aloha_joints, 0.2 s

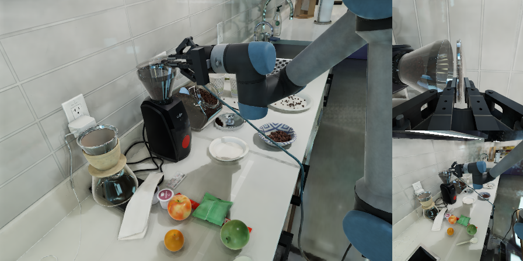R joints -209 -75 123 -218 -68 -93, 648 -105 374, 98 -12 -15, 15 -3 99, 10. Camera 223 529 619, 42 -72 -55, -88 -46 -7
[-3.652, -1.311, 2.138, -3.808, -1.192, -1.620, 0.12]

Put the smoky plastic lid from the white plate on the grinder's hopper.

[-3.647, -1.289, 2.137, -3.830, -1.196, -1.620, 0.00]
